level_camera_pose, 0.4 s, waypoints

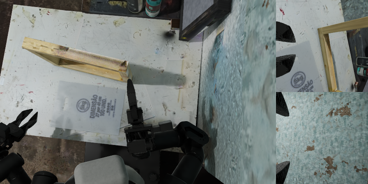R -34 860 153, -15 -16 98, -2 99 16, 92. L -537 1247 41, 39 59 71, 88 0 -47, 25. Camera 1448, 0 99 12, 100 0 0
R492715288485484598498599516092 L366812260539559571588500453025

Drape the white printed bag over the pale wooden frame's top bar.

R491715288485485598498599515092 L395825284557561555569502427024
